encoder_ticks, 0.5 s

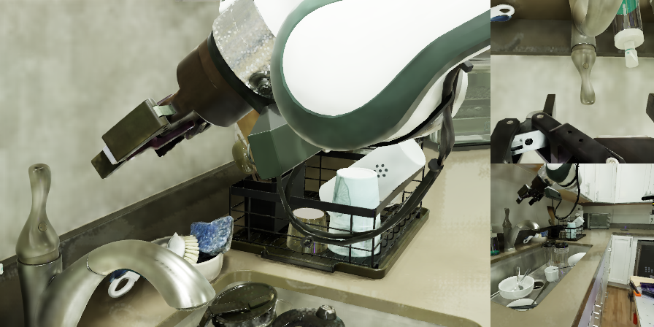R joints 13 -1 -13 -122 10 174 -10, 717 -6 271, 79 2 -61, -3 100 0, 88. Camera 335 461 416, 46 -86 -25, -88 -47 0
2201,2039,1898,655,2157,4030,1938,88

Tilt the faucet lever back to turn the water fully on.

done
